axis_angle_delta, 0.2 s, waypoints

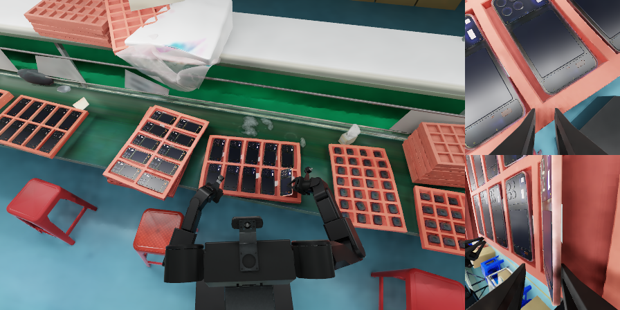R 440 -270 72, 31 65 -69, -14 -69 -71, 38. L 443 115 41, 47 -38 -80, -65 -76 -2, 20. Camera -149 40 1312, 54 0 -84, -3 -100 -2

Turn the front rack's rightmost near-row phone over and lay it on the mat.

right position: 0.1 1.6 0.4; rotation: -0.80 -0.28 0.53 3.7; gripper: 2.7
left position: -0.5 -0.2 -1.2; rotation: 0.00 1.00 0.00 1.9; gripper: 2.0
